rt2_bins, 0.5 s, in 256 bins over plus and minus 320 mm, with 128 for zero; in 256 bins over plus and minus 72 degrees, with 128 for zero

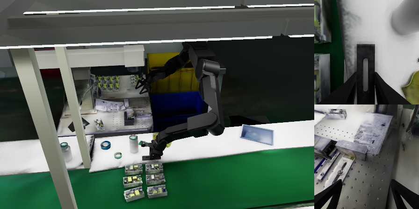R 406 -187 102, 76 28 -58, 35 -94 1, 80. L 364 422 -2, 40 -10 -91, -1 -99 11, 30. Camera 455 1631 1210, -9 -82 -56, -99 10 0

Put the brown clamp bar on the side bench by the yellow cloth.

0 128 128 128 128 128 128 50 128 128 128 128 128 129 113
